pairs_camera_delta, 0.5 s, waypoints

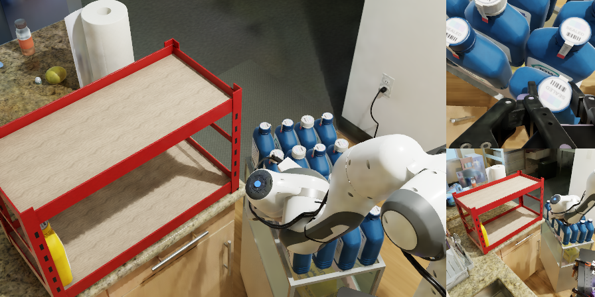R 211 193 1535, 39 34 86, 66 55 -52, 38. Camera 1315, 0 -70 -72

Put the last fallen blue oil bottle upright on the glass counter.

position x=+6 y=+7 z=+4 rotation rx=-0.8 ry=-2.2 rz=-0.9 grip=-38
